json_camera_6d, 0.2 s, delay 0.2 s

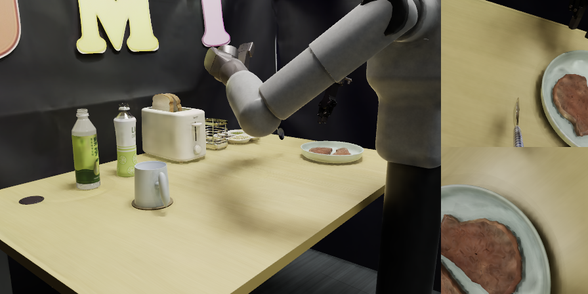R 365 -98 1497, -30 95 -7, -20 1 98, 24. L 139 -130 1340, 51 35 78, 86 -12 -50, 10. Camera 377, -1 -97 -24
{"right": {"position": [0.365, -0.098, 1.497], "rotation": [-0.932, -0.312, -0.184, -0.197, 0.012, 0.980], "gripper": 0.024}, "left": {"position": [0.139, -0.130, 1.340], "rotation": [0.083, -0.929, 0.361, 0.855, -0.120, -0.504], "gripper": 0.010}}

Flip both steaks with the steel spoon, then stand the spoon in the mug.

{"right": {"position": [0.372, -0.095, 1.504], "rotation": [-0.941, -0.297, -0.161, -0.180, 0.035, 0.983], "gripper": 0.024}, "left": {"position": [0.140, -0.130, 1.340], "rotation": [0.083, -0.929, 0.360, 0.856, -0.118, -0.503], "gripper": 0.000}}
